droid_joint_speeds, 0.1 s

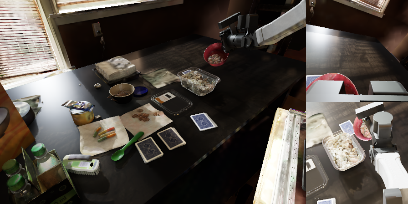R joints -43 115 76 25 1 -21, 408 417 167, 66 70 -26, 74 -57 35, 7. Camera -493 193 480, 65 49 -59, 58 -81 -4

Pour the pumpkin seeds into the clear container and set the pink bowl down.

[0.40, 0.06, -0.35, 0.71, 0.31, -0.92, 1.00]
